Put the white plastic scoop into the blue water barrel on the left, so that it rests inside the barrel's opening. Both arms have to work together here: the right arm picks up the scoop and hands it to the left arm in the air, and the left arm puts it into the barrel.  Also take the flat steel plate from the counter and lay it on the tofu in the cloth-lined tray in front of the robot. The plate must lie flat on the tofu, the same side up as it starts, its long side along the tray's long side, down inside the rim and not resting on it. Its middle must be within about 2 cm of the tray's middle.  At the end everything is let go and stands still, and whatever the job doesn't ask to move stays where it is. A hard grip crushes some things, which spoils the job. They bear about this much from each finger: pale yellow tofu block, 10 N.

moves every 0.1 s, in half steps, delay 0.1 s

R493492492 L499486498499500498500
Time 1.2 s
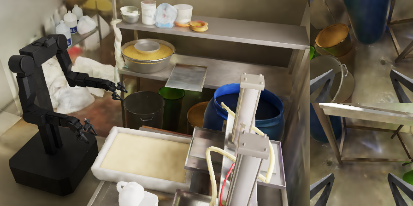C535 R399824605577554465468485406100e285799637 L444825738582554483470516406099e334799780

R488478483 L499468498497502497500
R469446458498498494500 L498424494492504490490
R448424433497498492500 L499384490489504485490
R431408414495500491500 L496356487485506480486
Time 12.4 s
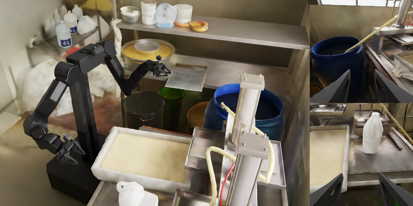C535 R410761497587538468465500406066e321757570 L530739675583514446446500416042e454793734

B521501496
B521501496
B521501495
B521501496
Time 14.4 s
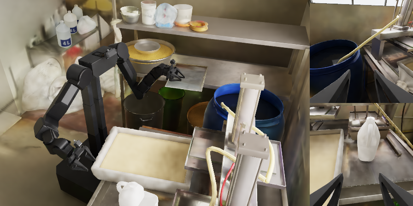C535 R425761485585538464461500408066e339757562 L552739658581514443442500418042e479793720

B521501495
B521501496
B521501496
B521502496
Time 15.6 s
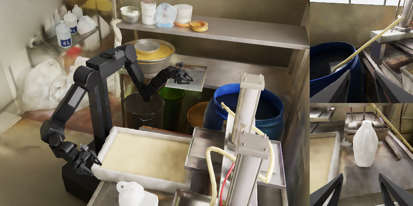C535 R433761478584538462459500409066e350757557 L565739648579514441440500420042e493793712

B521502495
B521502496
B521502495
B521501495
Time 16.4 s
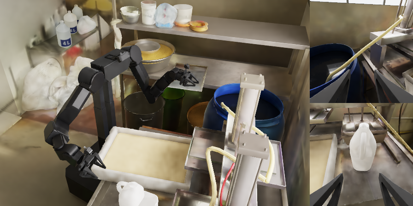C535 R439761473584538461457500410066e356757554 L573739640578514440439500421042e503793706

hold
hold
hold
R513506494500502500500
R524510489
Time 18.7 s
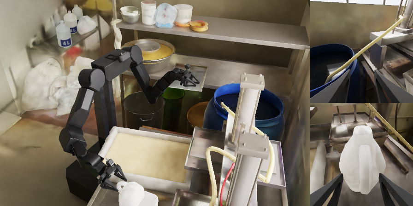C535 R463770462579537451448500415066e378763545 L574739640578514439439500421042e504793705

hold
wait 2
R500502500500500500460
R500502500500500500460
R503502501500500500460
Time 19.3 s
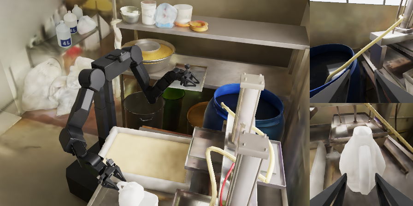C535 R463769462579537451448500415052e378763545 L574739640578514439439500421042e504793705

R501502502500500500470
R501502502500500500481
R501502502501500502481
R501502502500500500481
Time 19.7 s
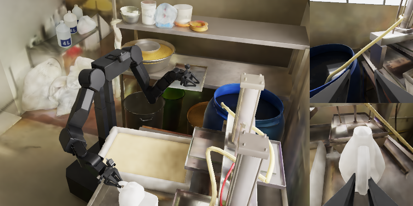C535 R464769462579537451448500415020e378763544 L574739640578514439439500421042e504793705

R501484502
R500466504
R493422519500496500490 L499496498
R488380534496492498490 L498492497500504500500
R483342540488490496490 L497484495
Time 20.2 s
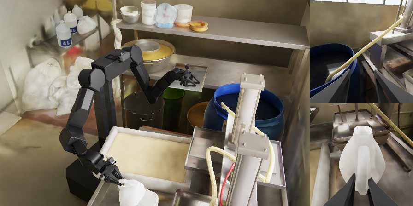C535 R464765465579541455449504414020e378762544 L574738640578515439439500421042e504793705

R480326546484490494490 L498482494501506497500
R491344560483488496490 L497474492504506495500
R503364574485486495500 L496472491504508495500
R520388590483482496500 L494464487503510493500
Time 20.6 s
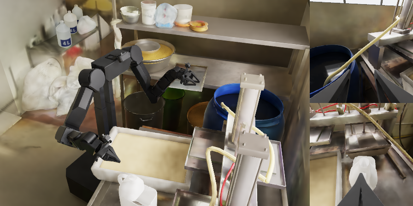C535 R462739474583538459455503411000e374758543 L574735638576515436436501423042e507792704

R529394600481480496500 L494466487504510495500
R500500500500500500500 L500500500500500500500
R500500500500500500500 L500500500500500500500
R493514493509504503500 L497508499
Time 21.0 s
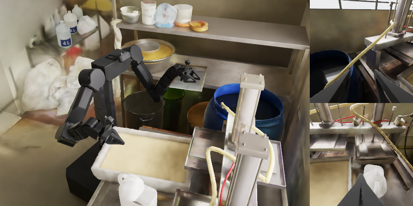C535 R465728484587534463461499408000e374757542 L573730636574513434433502426042e511789703

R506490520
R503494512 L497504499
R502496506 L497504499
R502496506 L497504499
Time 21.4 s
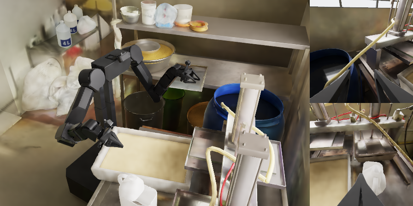C535 R465729484586535463461501408000e374757542 L573731637574514434433502426042e511789704

R496512505498500501514
R492528503498502501508
R482568498498508501524
R473592491498512501516
R467610493504514502530
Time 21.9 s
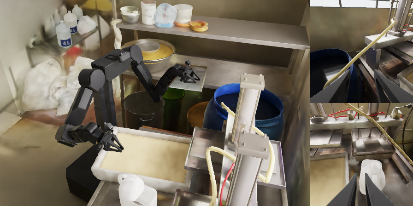C535 R464734483585534461458499409015e373760544 L573731636573514434433502426042e511789704

R465606489504514502520
R470596483501514502530
R477594479501514502521
R497582469503512501514
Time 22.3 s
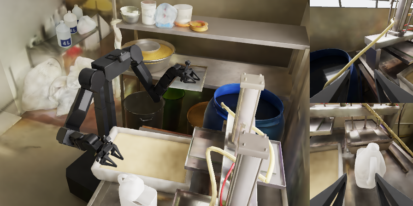C535 R460756482581535453450497413057e370770554 L573730636573514433433502426042e511789704

R512574464506508501500
R526552467507504503500
R530528469
R517510479
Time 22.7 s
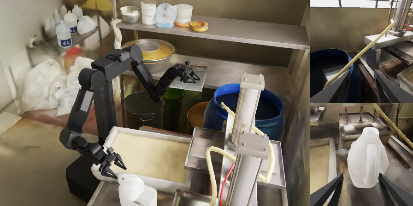C535 R463767477578537450447498415065e373773555 L573730636573514433433502426042e511789704

R504508488
R496510493
R497508495
R497508495
R497508495
R497506495
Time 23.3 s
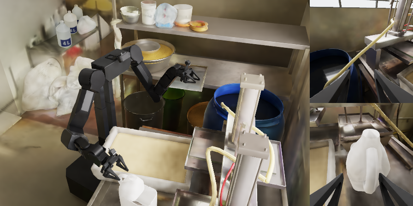C535 R464768476578537450447499415065e376773554 L573730636573514434433502426042e511789704

R498504497
hold
hold
hold
R501502494500500500487
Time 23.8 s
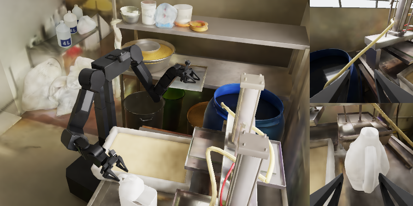C535 R464769475578537450446499416065e376773554 L573730636573514434433502426042e511789704

R500504488500498500487
R499506487500498500479
R495506484502500499488
R494498487500500500460
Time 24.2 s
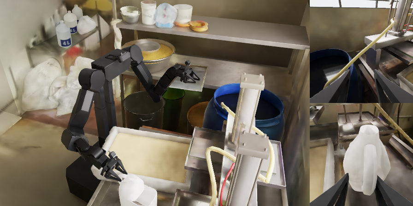C535 R464770474579537451447500415045e376772553 L573730636573514434433502426042e511789704

R495494489498500501464
R497492495498498501477
R498492497498500501481
R497492495498500501481
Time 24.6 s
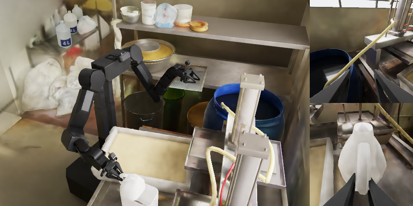C535 R464771473579538451447500415020e376772553 L573730636573514434433502426042e511789704

R498490497497500499482
R496492498
R498494497
R499494498
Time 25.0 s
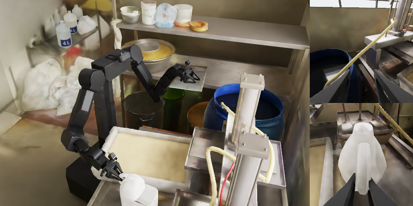C535 R464771473579538451447500415020e376772552 L573730636573514434433502426042e511789704

R497494499
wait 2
R498484501 L500500500
R498466501 L501498497
R498418511499496498490 L501496497
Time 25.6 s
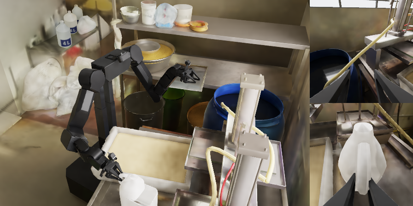C535 R463771473578539451447500415020e376771552 L573730636573514433433502426042e511789704

R497376521497492495490 L498494497502502499500
R496342527487490491490 L498488494502504499500
R496338534487490491490 L497480492501506497500
R504358550488488493490 L499474491502506496500
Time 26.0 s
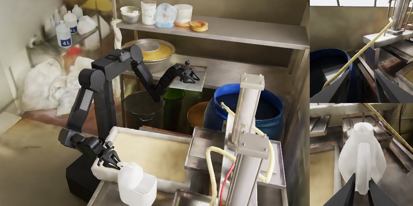C535 R462751476581539456451502413020e374766548 L572730636572515432431503428042e512788704

R511370562487486494490 L499476491503506498500
R525390579485482495490 L498468489502506496500
R537404590484480494490 L499468487502508496500
R553424611482474495490 L497466485502510496500
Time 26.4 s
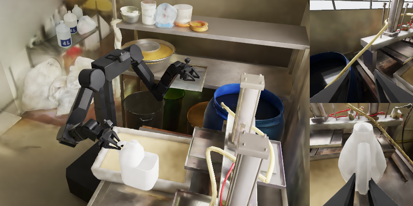C535 R464729487585535461459498409020e375761544 L571724634568514429427506432042e517785703

R563444624482472498490 L501466487505508497500
R569452632480470499490 L500466486505508497500e539466506
R569452636481468496490 L502468484503508498500e539464508
R570456638482468495490 L504474488505506497500
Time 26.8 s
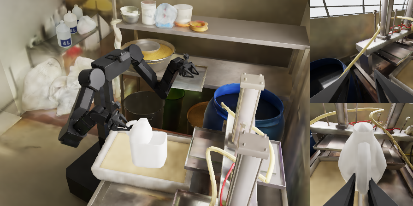C535 R475718508591530472474488404020e379759541 L568717631563513424423510438042e524780702

R570460638482470495490 L506472487503506498500
R572462637482470495490 L504472483504508500500
R571462640481470493490e573484472 L505470485504508500500e538458511
R571466635481472493490e581482474 L506470487504508500500e538454518
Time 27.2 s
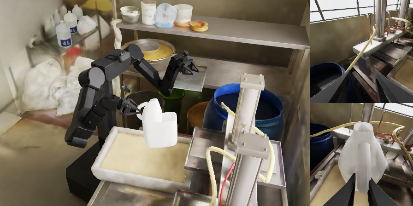C535 R486711529595527484490479403020e388757537 L567711628559514421420513442042e529775702

R567470637480472494490 L508472490507506496500
R571470640483470492490 L506470484503508498500
R572470641484470489490 L502472482504508500500
R573474639484472489490e619482497 L506470484504506500500e532450513
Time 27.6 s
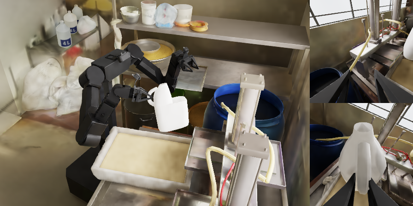C535 R501705555598522498506466406020e408754533 L566704625553514417416517449042e536766704

R570478638482472490490e619478504 L505468485503508498500e533446522
R569480636480472491490 L511472491508506497500
R571480640484472489490 L509470487504506500500
R569484629485474491490 L505472482503506501500
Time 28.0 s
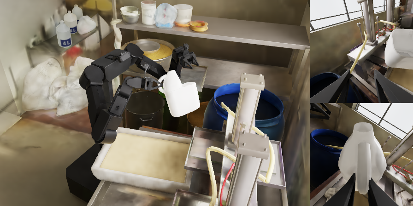C535 R515700579598515511517454413020e430750534 L565697623548516414413520455042e541757706

R565486615486476493490 L505474485503506501500e522456512
R550490577491486494490 L507488488e516462525
R535494554496490498490 L516498502
R517498527 L514504503
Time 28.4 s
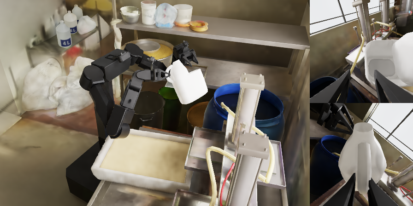C535 R525698597597511522525445420020e447748539 L564693621545517412412523459042e545750707

R510496512 L507506496
R505496508 L508506497
R505498508 L508504497
R505498508 L508504497
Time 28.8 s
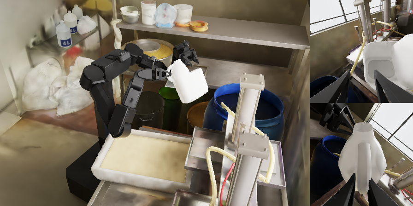C535 R526698599597512523526445421020e450747540 L564693621545517413412523459042e545750708

R505498508 L503502498
R504498507
hold
hold
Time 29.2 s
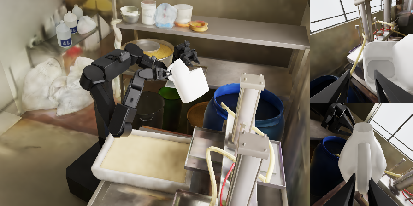C535 R527697600596512524526445421020e450747541 L565693621545518413412522458042e545750708

hold
L506504484
L513506468
L523510443500500500494
L528508425499500498494e510488456
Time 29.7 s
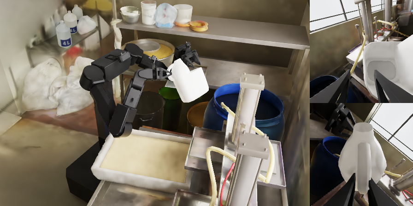C535 R527697600596511524526445421020e451747541 L567694619545518413412521458042e545750707

L525510432500500500495e508486461
L523510452
L513504475500498500465
L504500488500500500465
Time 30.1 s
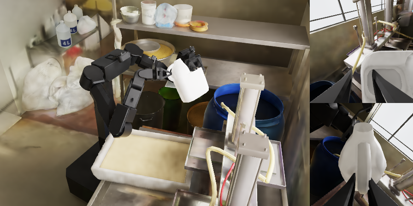C535 R527697600596511524526445421020e450747541 L571696606545518412411521459027e547747700

L501496497501500497480
L498494497
L497496499
L496496498
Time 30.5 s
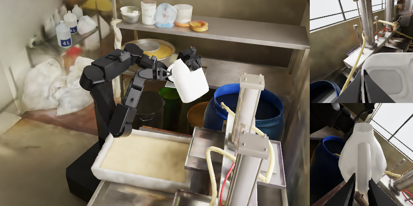C535 R527697600596512524526444421020e451747541 L572697606545518413411520458004e547747699

L496496498
L497496499
L496498498
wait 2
R499502498500500500540
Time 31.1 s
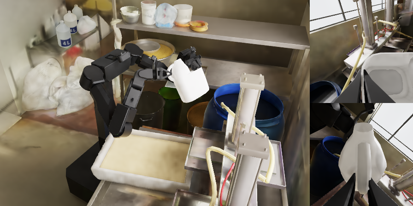C535 R527697600596512524526444421020e451747541 L572696606545518413412521458004e547747699

R499502498500500500540
R499502498500500500535
R499502498500500500514
hold
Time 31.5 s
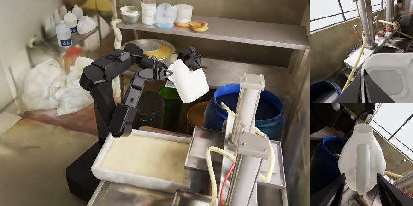C535 R527697600596511524526444421058e450747541 L572696605545518413412522459004e547747699

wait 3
R485500495 L509506513498496501497
R471498492 L517512527499492503497
R435496480 L541526564499480506497
R406494473502500499500 L562538596498470508497
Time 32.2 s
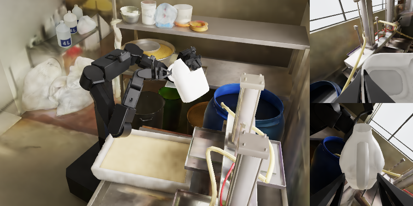C535 R524696599596512524527445421059e448747540 L573696607547517413412520457004e546748700

R400502453511504502500 L580550624501462509497
R410514442520504509500e386510464 L583548632501460509497
R424526427527504516500e373514470 L577546631501460509497
R434530416528508518500 L577546631501460509497
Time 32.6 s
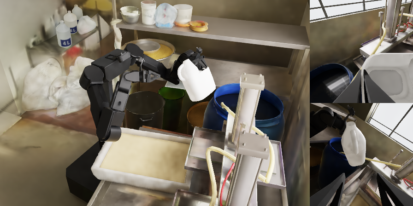C535 R508696592596513526529454416059e434748534 L585705624562521424421514440004e543753712

R441530416532508517500 L576548629501462509497
R445532422534508519500 L580548632501460509497
R461522432526510514500 L582550635500458512497
R476516451515508509500e435500502 L585554636501458513497
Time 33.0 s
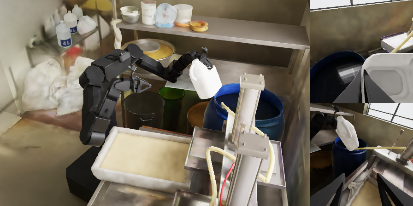C535 R495702576594519527531480407059e410752532 L601715649578526444440508420004e537757725

R490510473509504506500e461494499 L589552631501458513497
R497512481503504505500 L593552628503456515497e487502525
R502506492 L598552618500454519497e500496504
R503508493 L601552608498454523497
